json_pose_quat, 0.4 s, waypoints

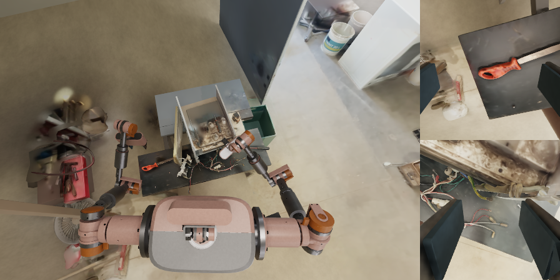R 434 -118 256, 37 4 -93, 64 -73 22, 42. L 450 423 199, -1 0 -100, 0 -100 0, 78. Camera 18 -32 1353, 38 2 -92, 1 -100 -1
{"right": {"position": [0.434, -0.118, 0.256], "rotation": [0.049, 0.914, 0.361, 0.181], "gripper": 0.042}, "left": {"position": [0.450, 0.423, 0.199], "rotation": [0.001, -1.000, -0.001, 0.006], "gripper": 0.078}}

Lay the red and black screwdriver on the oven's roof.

{"right": {"position": [0.462, -0.255, 0.168], "rotation": [-0.038, 0.825, 0.542, 0.156]}}
